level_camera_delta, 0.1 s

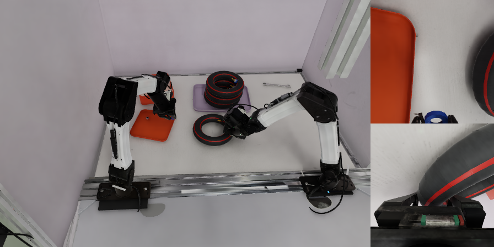R 211 912 872, -17 71 68, -93 -34 12, 46. L -59 851 892, 35 92 15, 93 -34 -12, 19. Camera 939, 0 71 71, 100 0 0

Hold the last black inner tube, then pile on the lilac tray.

R500502501500500499488 L585489497510473470496
